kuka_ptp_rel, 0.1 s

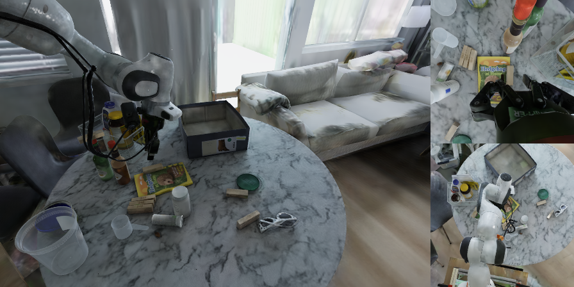R joints 2 30 -2 -101 11 119 23, 597 35 93, -24 14 -96, 51 86 1, 56. Camera 231 -515 567, 67 47 -57, 57 -82 0

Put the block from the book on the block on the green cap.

PTP_REL {A1 -0.02, A2 0.28, A3 0.00, A4 0.03, A5 0.04, A6 0.25, A7 -0.07}
